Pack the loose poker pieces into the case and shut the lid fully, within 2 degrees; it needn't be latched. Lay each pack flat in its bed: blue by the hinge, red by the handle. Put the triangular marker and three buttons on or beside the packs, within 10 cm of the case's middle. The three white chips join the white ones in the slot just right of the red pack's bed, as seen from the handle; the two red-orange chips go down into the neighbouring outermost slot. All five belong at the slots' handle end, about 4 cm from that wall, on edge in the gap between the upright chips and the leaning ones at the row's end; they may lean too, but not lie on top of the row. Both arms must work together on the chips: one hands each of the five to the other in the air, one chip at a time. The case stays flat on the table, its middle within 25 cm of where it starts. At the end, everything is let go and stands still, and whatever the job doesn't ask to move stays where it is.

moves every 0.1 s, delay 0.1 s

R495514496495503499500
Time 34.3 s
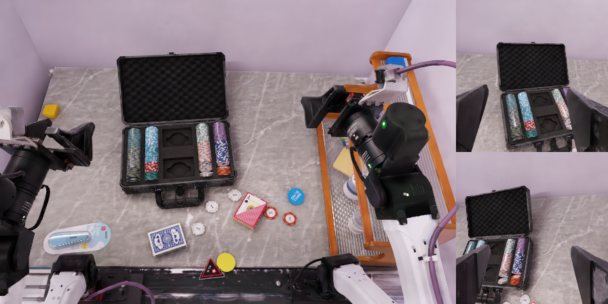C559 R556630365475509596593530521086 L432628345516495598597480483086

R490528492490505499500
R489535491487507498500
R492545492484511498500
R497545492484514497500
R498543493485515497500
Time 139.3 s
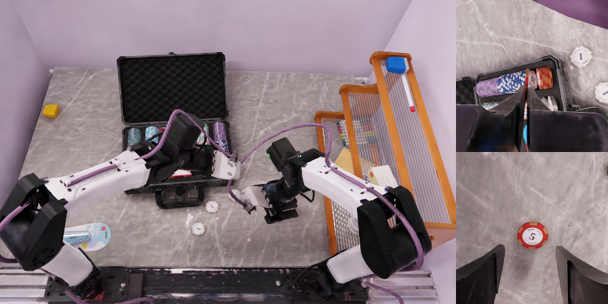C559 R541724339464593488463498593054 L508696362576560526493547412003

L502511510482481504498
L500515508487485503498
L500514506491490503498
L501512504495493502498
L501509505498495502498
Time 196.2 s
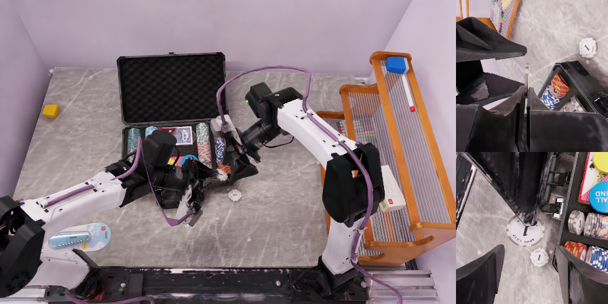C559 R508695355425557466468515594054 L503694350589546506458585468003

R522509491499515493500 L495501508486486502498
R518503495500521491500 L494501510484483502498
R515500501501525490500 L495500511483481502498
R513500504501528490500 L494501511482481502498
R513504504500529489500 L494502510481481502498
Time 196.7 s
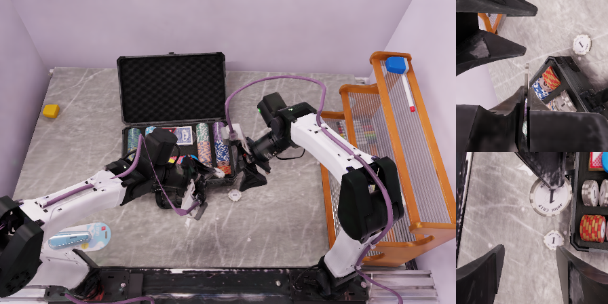C559 R514698351426563475483519597054 L502695352587548511462580454003

R513507503499530489500 L493502511481480502498
R512507503499530489500 L493503510481480502498
R511507503499530489500 L493503510481480502498
R511506503499530489500 L493503510481480502498
R512506503499530489500 L493502509481480502498
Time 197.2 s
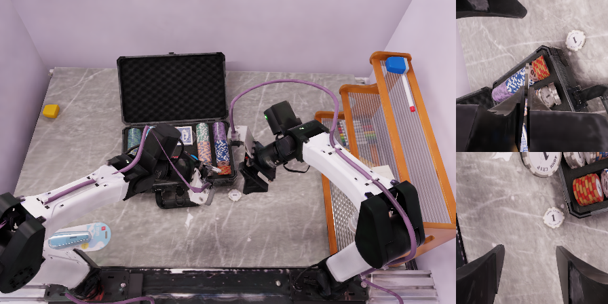C559 R520701351431573497516519597054 L500696356583553518472567431003

R513507504500531489500 L493502509481480502498
R514507503500531489500 L492502509481480502498
R514508503500531489500 L492503509481480502498
R515507503501531489500 L491503509481480502498
R515507504501532489500 L491503509481480502498
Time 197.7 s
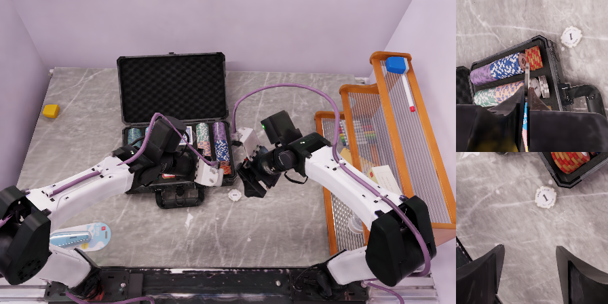C559 R524703350446583517550515585054 L498698359576561523488548413003

R516507503502532489500 L491503509482480502498
R516507503502532490500 L490506511483481501498
R517508503502532490500 L489509511485482501498
R515506503502528492500 L490512511489486501498
R513504503502523493500 L493511509493490501500
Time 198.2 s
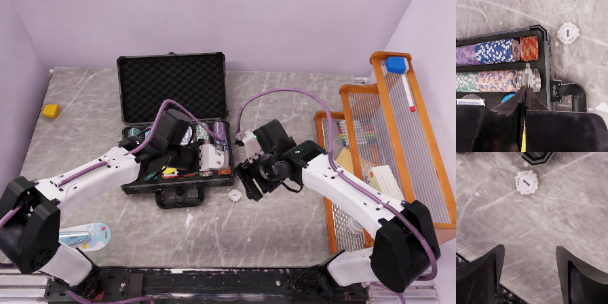C559 R528706349465589530575507566054 L497701361570567524504530405000

R512504501502518495500 L495508509497493500500
R511504500501515495500 L496505509499495499500
R510504499501513496500 L497505510500496499499
R509504499501511496500 L497507510501496499500
R509504499501511496500 L498509509501497499500
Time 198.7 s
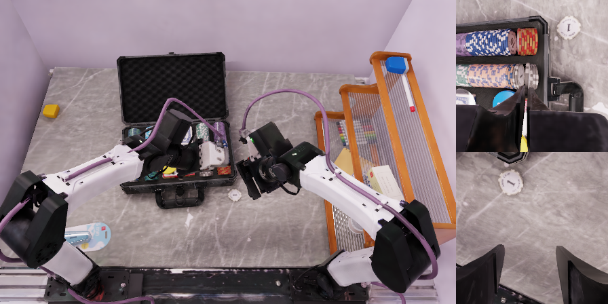C559 R530707350475590535584503554054 L496704362568569523508525403003

R508504499501509496500 L497507507501497499500
R507504499500507497500 L496505506501497499498
R506504499500506497500 L496504505500497499498
R506504499500505498500 L496503505500497499498
R505503500501504498500 L496503505500497499498
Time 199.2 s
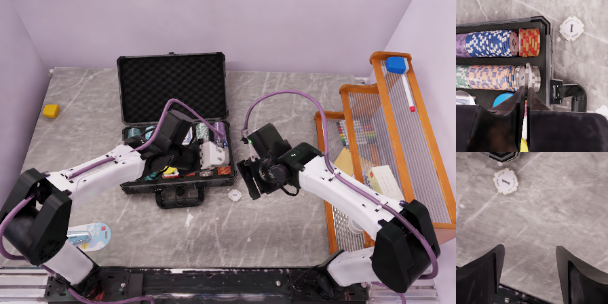C559 R531707350479591537587501549054 L496706363568569524508525404003

R504503500501503498500 L496503504500497499498
R503503499 L497503503
R502502499 L498502502
hold
hold
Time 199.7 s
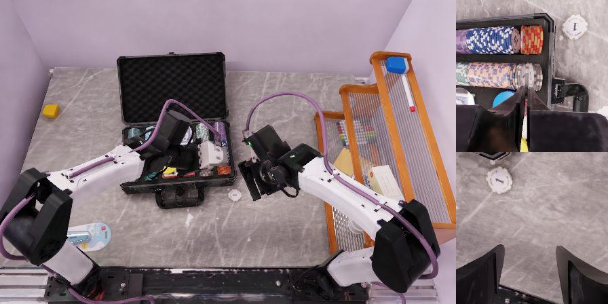C559 R532708350482591538589499545054 L495707364568569525510525404003

R499498501
R499498501
R499498501
R499498501
R499498501
R499498501
R499498501
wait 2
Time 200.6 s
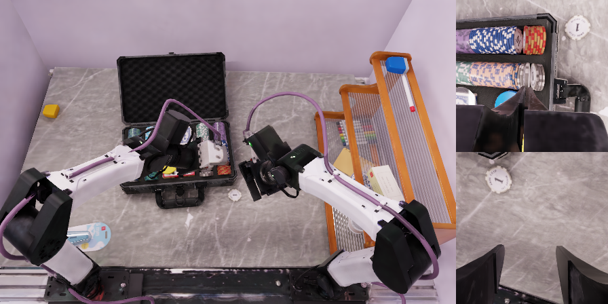C559 R533708349482591538589498545054 L495706365568568526511526404000

hold
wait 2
L500509500
L499518503
L499525505
L501527508
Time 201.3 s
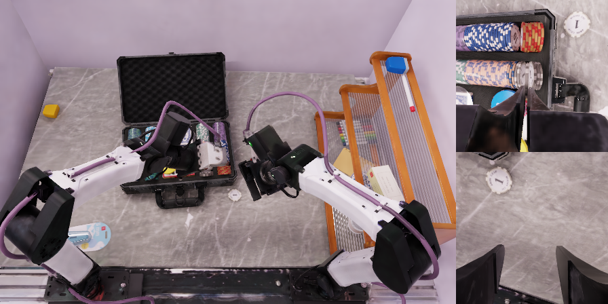C559 R533708349482591538589498545054 L495708364568569526512525404003

L503520509502501499498
L505516507502502498498
L504514505502502499498
L502514503
L502513503501502500514
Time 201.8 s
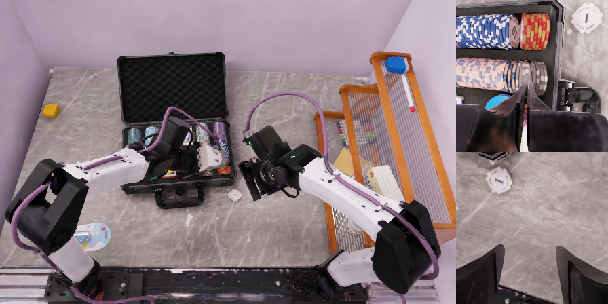C559 R533708350482591538589498545054 L494716367568569527513525404003

L502512502501502501506
L502512502501502501505
L503512500
L504500495500503501500
L504488492500503501500
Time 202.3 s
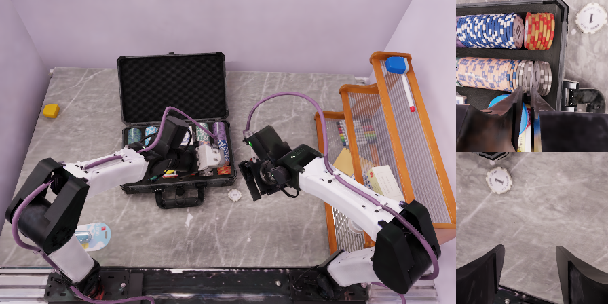C559 R533708350482591538589498545054 L494716368568568528514525404008

L504476489500503502500
L504465487
L504459487507507500500
L503457489514512497500
R491501504 L500464488518516497500
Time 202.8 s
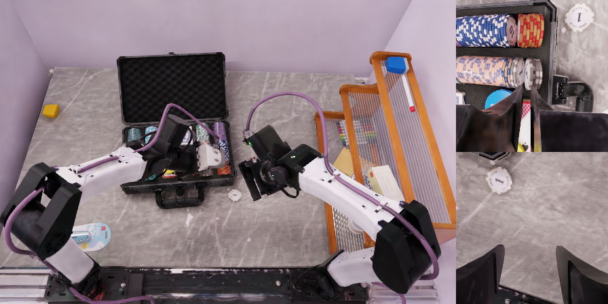C559 R533708349482591538589499545054 L493713365567570525512523403008

R482503508 L499473486519520498500
R474504512 L500479483519522499507
R469504515 L501478484520523498507
R468507517 L501476485520523497508
R467509518501503500500 L501474486521523496500
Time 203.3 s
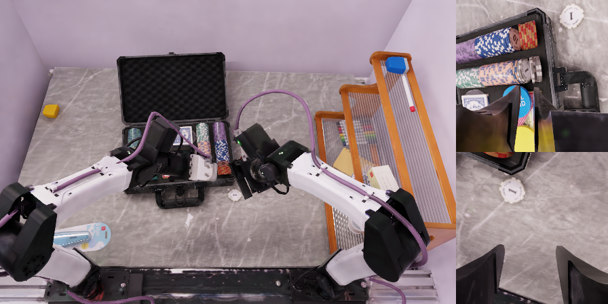C559 R527709351481591537588499548054 L492704361572564526495542409013

R471515517501504500500 L501474487521523496505
R476520516501504500500 L500475485521523496500
R484525513502504500500 L501475485521523496505
R488527512502504500500 L500476483521523496500
R492529509502504500500 L500478483520523496505
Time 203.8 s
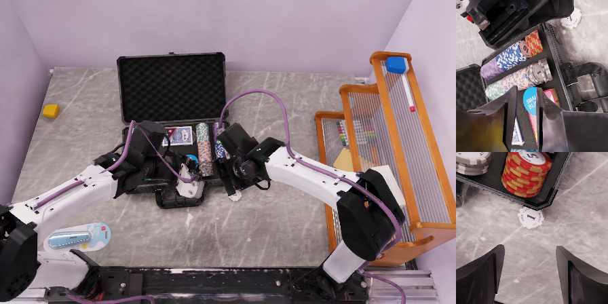C559 R516715356480591536588500548054 L490697357580556522476563426020

R497533505501504499500 L500482483517521497500
R502534501500503497500 L501484484514519498500
R503525501500503497500 L501485483514518498500
R502516501501503498500 L500486483513518498500
R503511501501503498500 L499486483512517498500
